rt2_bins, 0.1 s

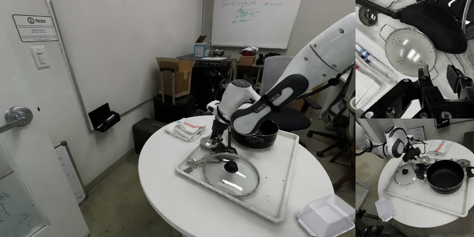R 788 -34 91, 32 -9 -94, -64 71 -29, 30. Camera 411 603 593, 62 -63 -46, -72 -70 -1

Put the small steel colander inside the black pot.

0 130 127 121 127 129 128 169
